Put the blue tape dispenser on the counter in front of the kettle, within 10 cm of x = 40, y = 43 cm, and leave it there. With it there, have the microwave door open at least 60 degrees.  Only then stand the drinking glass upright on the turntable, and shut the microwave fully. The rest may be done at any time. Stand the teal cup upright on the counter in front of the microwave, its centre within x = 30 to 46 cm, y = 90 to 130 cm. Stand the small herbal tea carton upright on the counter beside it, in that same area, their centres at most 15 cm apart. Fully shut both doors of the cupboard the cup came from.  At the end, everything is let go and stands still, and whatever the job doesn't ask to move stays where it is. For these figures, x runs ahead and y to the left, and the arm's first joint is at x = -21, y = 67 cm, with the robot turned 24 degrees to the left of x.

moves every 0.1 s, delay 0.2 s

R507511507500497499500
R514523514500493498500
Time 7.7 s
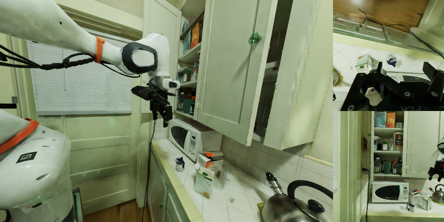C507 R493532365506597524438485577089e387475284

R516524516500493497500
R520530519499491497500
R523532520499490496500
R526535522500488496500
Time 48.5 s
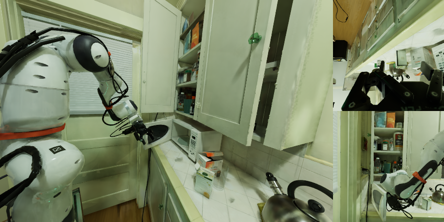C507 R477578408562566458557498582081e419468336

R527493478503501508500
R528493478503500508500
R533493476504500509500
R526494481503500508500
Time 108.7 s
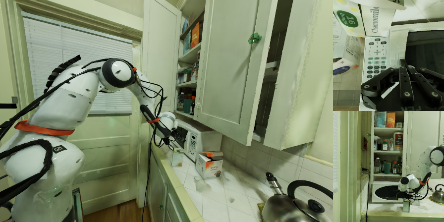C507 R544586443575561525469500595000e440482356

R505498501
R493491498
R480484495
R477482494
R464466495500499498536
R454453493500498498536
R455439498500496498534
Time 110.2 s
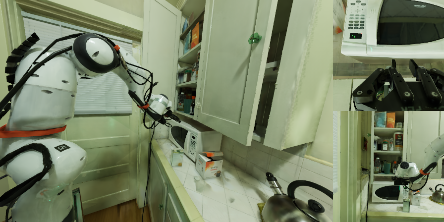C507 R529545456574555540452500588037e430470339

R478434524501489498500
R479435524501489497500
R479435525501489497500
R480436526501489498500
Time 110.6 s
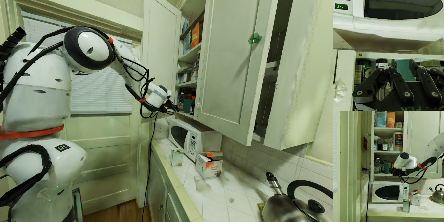C507 R526523464570551549443500582037e428469335

R481437527500489498500
R491443530500491498500
R501450533500492498500
R509469529499495499500
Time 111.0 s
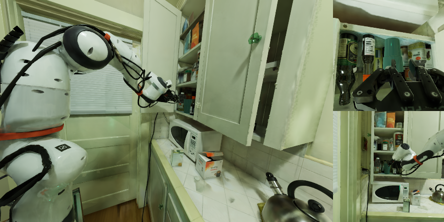C507 R523505472567548557435500576037e427469334

R513486525498497500500
R512498520497499501500
R510503515497500502500
R506503512497501502500
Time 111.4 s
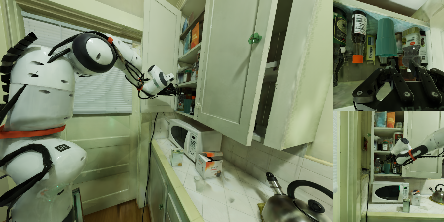C507 R525490480563545563429501571037e429470339

R504503509498501502500
R502503508498501503500
R502503507497501503500
R501503506497501503500
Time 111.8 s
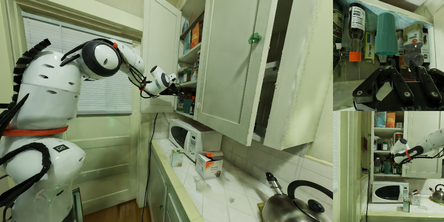C507 R529489483564544564429501570037e431472344

R499505504497501503500
R497506503497500503500
R495507501497500503500
R494507500497501503500
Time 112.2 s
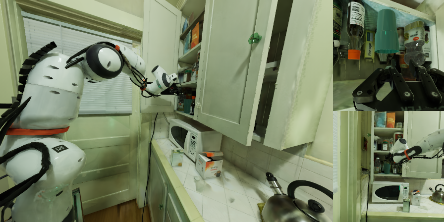C507 R531487485564544563429501570037e432474346

R493507500497501503500
R493507500497501503500
R494506500498501503500
R496504499
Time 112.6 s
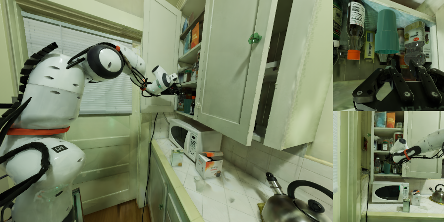C507 R531488485564544563429502570037e432474346

R498502499
R499501498
hold
hold
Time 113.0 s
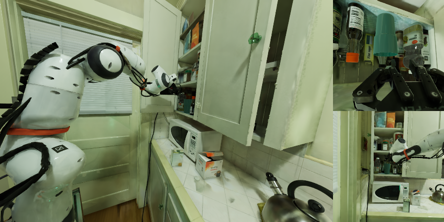C507 R530489485563547562429502571037e432474347

hold
hold
hold
hold
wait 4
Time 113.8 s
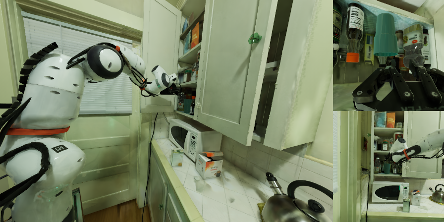C507 R530489485563547562430501571037e432474347

hold
R510501510502499498500
R520502521504499496500
R521502522504499495500
R528502533506499493500
R533501541508499492500
R529498537507499493500
R528501536506499494500
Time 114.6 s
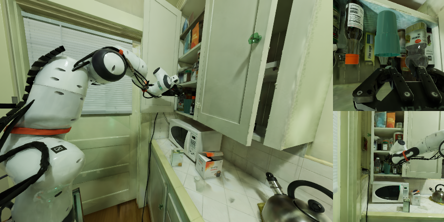C507 R534491488564544563430501571037e434476350

R526503535506499494500
R522505533505499495500
R520507531504498496500
R514504526504498497500
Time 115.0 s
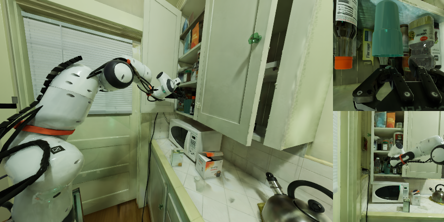C507 R542493494566540563430501572037e439482358

R513502523503498496500
R512501521503498496500
R511501520502498496500
R509501518502498496500
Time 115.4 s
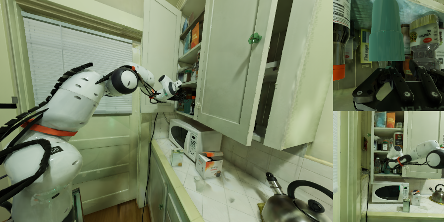C507 R545496499566539564431500572037e442487362

R508501517502498496500
R507501516502498497500
R507502516502498497500
R508502516501498497500
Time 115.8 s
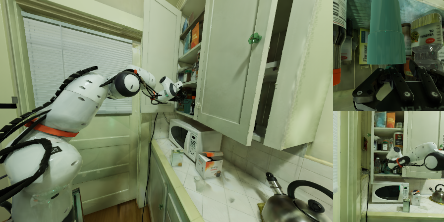C507 R547498501567539564431500572037e444490364

R508503516501498497500
R506501514501497496500
R505501512500498496500
R503500511500498497500
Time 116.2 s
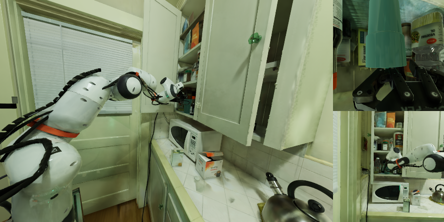C507 R549499502567538564431499572037e445492366

R502500510500498497500
R502500510500498497500
R502500509500498497500
R502500508500498497500
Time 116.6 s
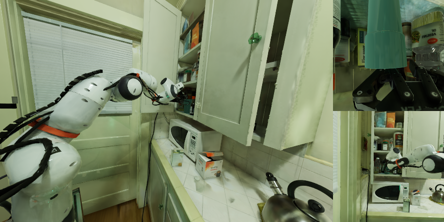C507 R549499503567537564431499572037e446493367

R501499506
R501499504
R500499502
hold
